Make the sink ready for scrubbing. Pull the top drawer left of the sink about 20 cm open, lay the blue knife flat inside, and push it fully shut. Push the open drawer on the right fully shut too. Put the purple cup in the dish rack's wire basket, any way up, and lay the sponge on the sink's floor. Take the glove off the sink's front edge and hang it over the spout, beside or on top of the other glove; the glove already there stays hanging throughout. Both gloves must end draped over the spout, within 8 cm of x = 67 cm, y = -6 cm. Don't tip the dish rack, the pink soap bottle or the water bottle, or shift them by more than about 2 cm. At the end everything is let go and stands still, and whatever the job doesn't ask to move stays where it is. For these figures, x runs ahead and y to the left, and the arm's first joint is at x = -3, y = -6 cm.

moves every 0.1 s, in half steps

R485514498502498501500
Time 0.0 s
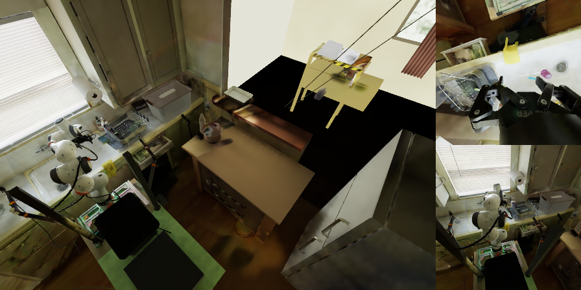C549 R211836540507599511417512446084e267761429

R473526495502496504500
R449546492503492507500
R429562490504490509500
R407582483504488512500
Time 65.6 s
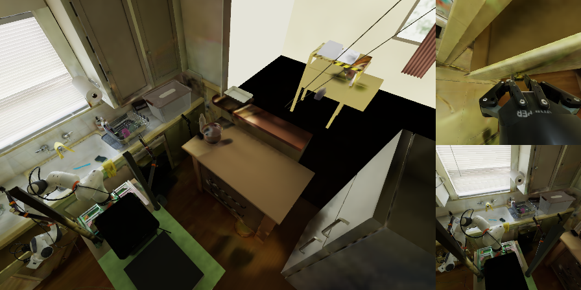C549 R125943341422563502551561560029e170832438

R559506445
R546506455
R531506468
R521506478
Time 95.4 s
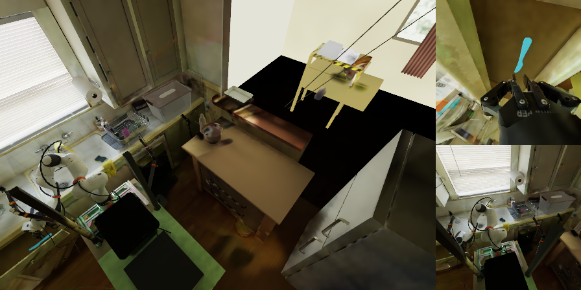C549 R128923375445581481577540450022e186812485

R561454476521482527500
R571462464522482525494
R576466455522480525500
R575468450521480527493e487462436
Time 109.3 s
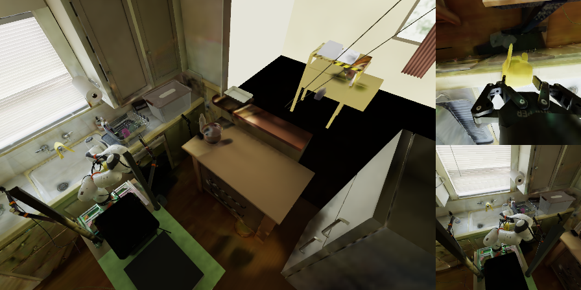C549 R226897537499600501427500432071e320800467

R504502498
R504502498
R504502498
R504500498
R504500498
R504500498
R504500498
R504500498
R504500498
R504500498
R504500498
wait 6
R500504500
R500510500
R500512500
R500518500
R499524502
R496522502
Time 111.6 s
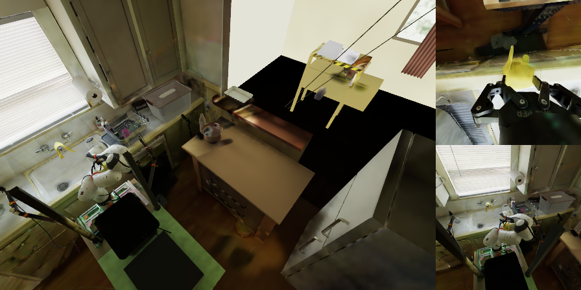C549 R228899536501600500427501432071e319799467

R493524503
R491524504
R490520505
R488522504
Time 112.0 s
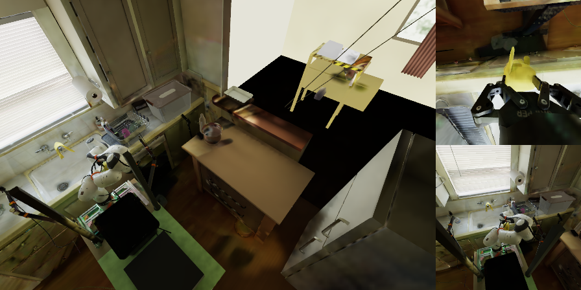C549 R229901536502600499427501432071e320800468

R487524506
R485520505
R485522505
R485524505
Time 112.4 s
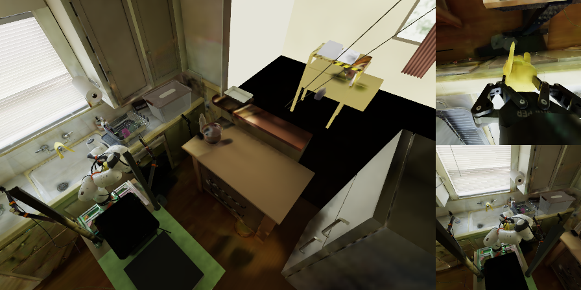C549 R228903536502600500427501432071e319800469

R488522504
R488524504
R500500500500500500500
hold
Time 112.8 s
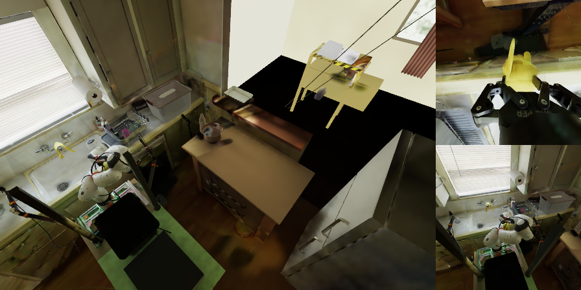C549 R228904536502600500427501432071e319800469

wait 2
R500498500
R498496499
R498492499499500502490
R498490499499500502490
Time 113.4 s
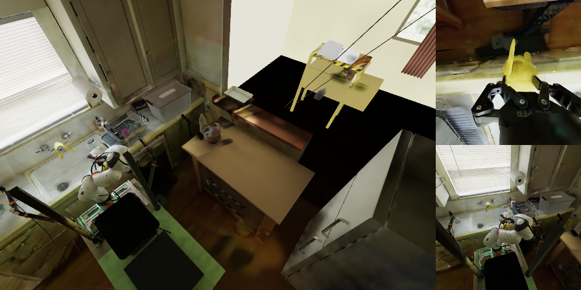C549 R228903536502600500427502432065e319800469

R498490499499500502480
R498490499499500502489
R498490499499500502477
R501490498499500502486
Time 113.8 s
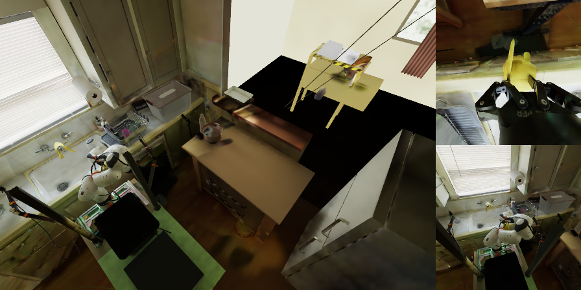C549 R228902536502600500427502432045e319799469

R501492498499500502476
R501492498499500502484
R501494498499500502464
R501496498499498502470
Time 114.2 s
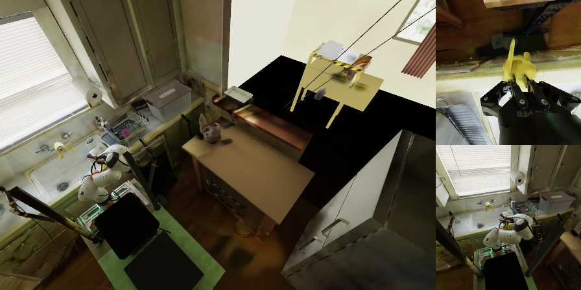C549 R228901537502600501426502432019e319799468

R502496497499498502478
R502496497499498502485
R502496497499498502485
R500498496499498502485
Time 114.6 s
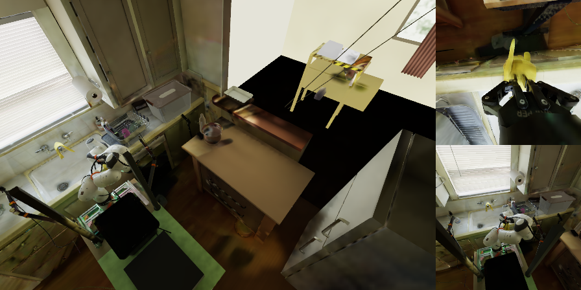C549 R228901537502600500426502432016e319799468

hold
hold
hold
hold
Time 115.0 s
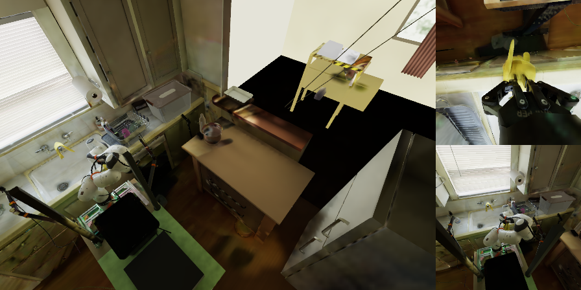C549 R228901536502600500427501432016e319799467

hold
hold
hold
hold
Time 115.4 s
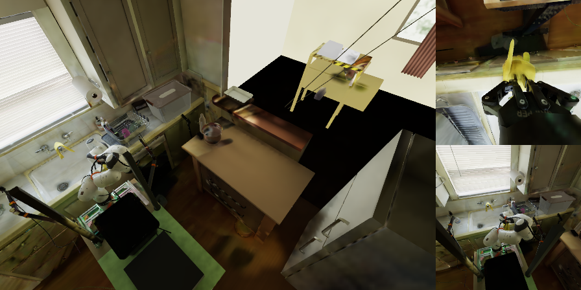C549 R228901536501600500427501432016e319799467

hold
hold
hold
R502482501498500496490
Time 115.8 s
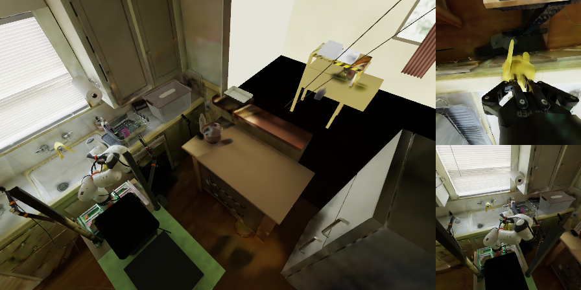C549 R228901536501600500427501432016e319799467

R502462501494500494490
R501440503493500493490
R501426510492500490490
R501406514490500489490
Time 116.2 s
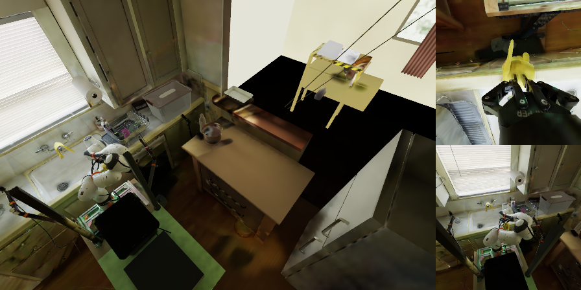C549 R228893534504600496427500432016e319798467

R502392515488500486490
R499376518489500487490
R495366520491500488490
R493360524496500491490
